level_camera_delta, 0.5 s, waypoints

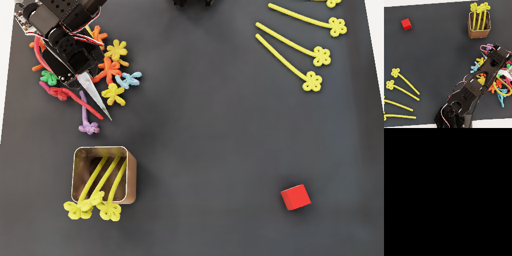R -172 519 209, 0 100 0, 80 0 61, 24. Camera 561, 0 97 24, 100 0 0

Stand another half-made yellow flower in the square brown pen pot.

R540479489497469503493
